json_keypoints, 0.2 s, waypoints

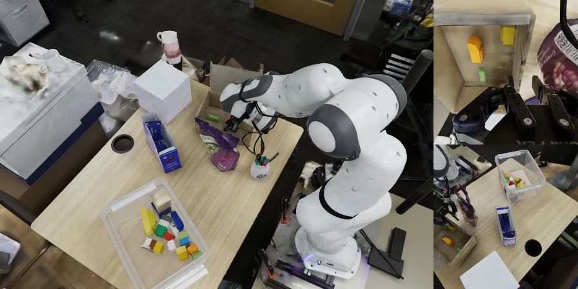R 453 -240 109, 42 7 -91, -17 99 0, 36. Camera 144 478 1163, 25 -49 -83, -89 -45 0
{"arm": {"points": [403.3, -249.4, 217.5, 458.1, -268.0, 108.8, 448.8, -213.0, 109.0]}}

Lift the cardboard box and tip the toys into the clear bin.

{"arm": {"points": [426.6, -253.4, 188.3, 481.4, -271.9, 79.5, 471.7, -216.9, 79.6]}}
